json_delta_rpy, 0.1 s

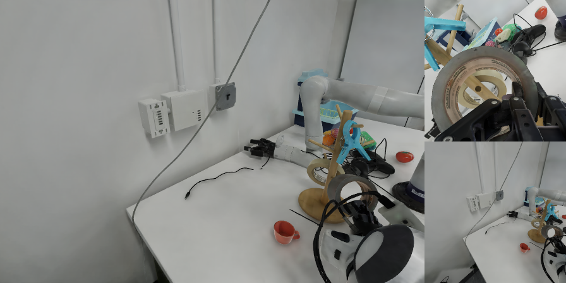R 517 -74 139, 35 -93 -13, -72 -18 -67, 18. Camera 439 472 547, 71 -54 -45, -62 -78 -4

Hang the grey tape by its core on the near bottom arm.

{"arm": {"position": {"x": 4.1, "y": -4.7, "z": -3.7}, "rotation": {"roll": -0.6, "pitch": -0.2, "yaw": -0.3}, "grip": 0.00}}
